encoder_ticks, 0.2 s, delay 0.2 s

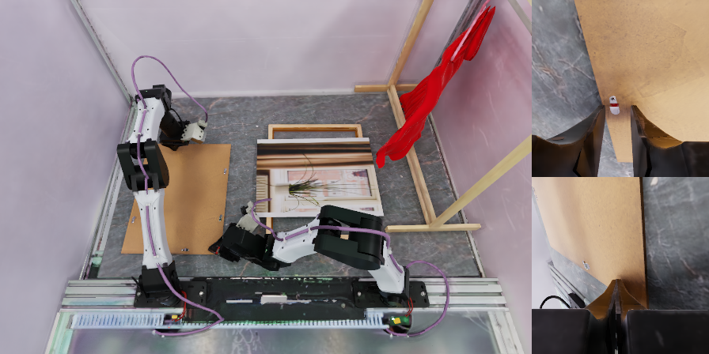R joints 76 119 59 24 17 88, 135 197 15, 45 68 -58, -13 -59 -80, 0. L joints 6 150 139 -79 11 105, 508 359 19, 3 -20 -98, -99 15 -6, 25. Camera -163 10 952, 50 3 -87, 0 -100 -3
2911,3407,2720,2316,2237,3055,0,2115,3750,3631,1145,2179,3247,25

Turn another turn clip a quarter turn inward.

2911,3410,2721,2298,2241,3050,0,2114,3758,3626,1160,2188,3246,8
